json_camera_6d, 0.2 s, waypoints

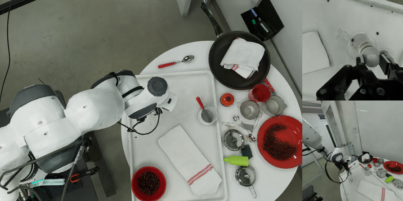R 15 9 1310, -1 17 99, -31 -94 16, 30. Camera 1461, 0 -17 -98
{"arm": {"position": [0.015, 0.009, 1.310], "rotation": [-0.951, 0.302, -0.062, -0.308, -0.938, 0.160], "gripper": 0.030}}

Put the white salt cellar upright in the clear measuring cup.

{"arm": {"position": [0.016, 0.012, 1.306], "rotation": [-0.929, 0.363, -0.072, -0.370, -0.916, 0.156], "gripper": 0.000}}
